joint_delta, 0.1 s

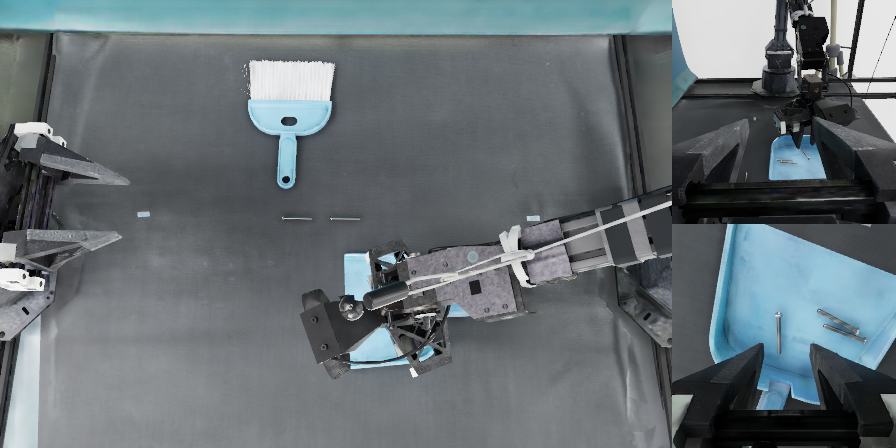R joints 10 17 19 1 55 -13, -63 -85 48, 1 -1 -100, 93 36 0, 33. L joints 1 -63 75 6 -12 -7, -1 206 287, 0 -100 2, -100 0 1, 48. Camera -171 -11 815, 28 1 -96, 1 -100 -1

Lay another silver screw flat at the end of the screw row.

R501500505501499501501 L500500500500500500501
